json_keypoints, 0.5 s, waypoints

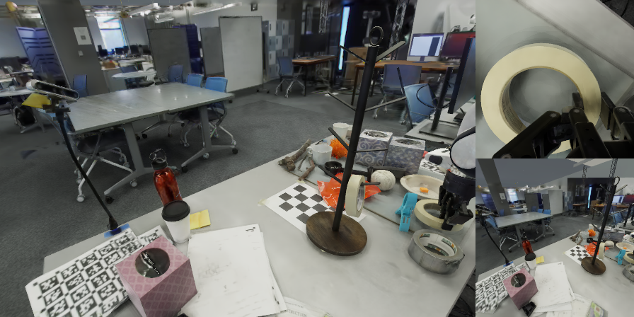R 469 -283 46, -2 -1 -100, -49 87 0, 22. Camera 440 469 542, 70 -55 -46, -64 -77 -6
{"arm": {"points": [471.1, -281.4, 166.4, 479.5, -300.7, 46.4, 459.0, -264.4, 46.4]}}

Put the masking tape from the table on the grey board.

{"arm": {"points": [481.1, -281.2, 170.1, 485.6, -289.7, 50.0, 476.0, -271.9, 50.1]}}
